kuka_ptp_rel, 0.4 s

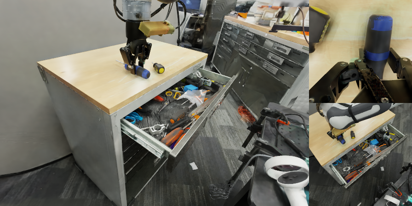R joints -13 44 42 -85 -32 118 33, 671 224 20, 0 1 -100, -3 100 1, 36. Camera 293 609 253, 48 -66 -58, -77 -63 7

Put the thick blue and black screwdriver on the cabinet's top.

PTP_REL {A1 0.38, A2 -0.06, A3 -0.30, A4 0.26, A5 0.09, A6 -0.32, A7 -0.14}
GRIP(51.7)
